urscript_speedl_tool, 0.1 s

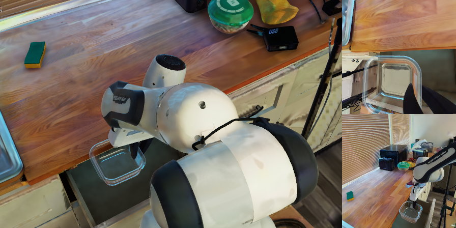R -91 978 621, -28 95 -13, 82 31 48, 8. Camera 1212, 0 79 61, 100 0 0

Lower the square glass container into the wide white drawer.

speedl(in_tool([-0.006, 0.060, 0.182, 0.00, 0.00, 0.00]), a=5)
rq_move(255)
